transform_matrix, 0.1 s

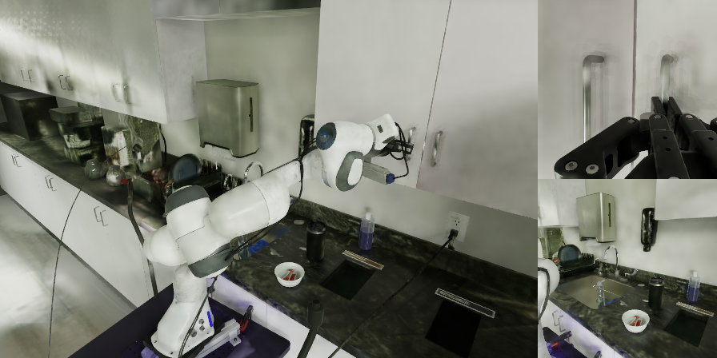R 443 -538 745, 89 -40 -23, 41 91 0, 9. Camera -609 -746 1048, 76 52 -38, 57 -82 0
matrix: -0.213 0.408 0.888 0.443 0.092 0.913 -0.397 -0.538 -0.973 -0.002 -0.232 0.745; gripper: 0.009

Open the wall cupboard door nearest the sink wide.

matrix: -0.214 0.436 0.874 0.410 0.106 0.900 -0.423 -0.531 -0.971 0.002 -0.239 0.746; gripper: 0.000
